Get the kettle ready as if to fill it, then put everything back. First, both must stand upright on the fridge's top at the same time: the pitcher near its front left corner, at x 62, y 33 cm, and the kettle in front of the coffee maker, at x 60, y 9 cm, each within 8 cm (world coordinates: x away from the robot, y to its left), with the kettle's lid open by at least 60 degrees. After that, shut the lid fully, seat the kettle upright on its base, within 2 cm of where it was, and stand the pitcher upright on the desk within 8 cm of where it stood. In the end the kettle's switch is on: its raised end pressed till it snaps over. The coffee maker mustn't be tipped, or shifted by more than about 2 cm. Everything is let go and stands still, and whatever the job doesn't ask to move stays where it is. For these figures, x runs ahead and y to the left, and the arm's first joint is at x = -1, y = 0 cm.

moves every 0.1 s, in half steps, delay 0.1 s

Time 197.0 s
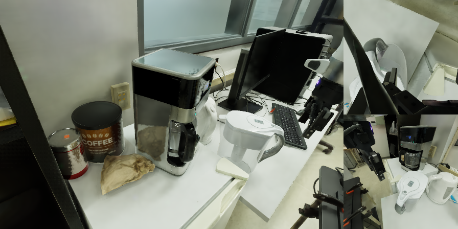C533 R606583363494600503457501410082e675464275

done
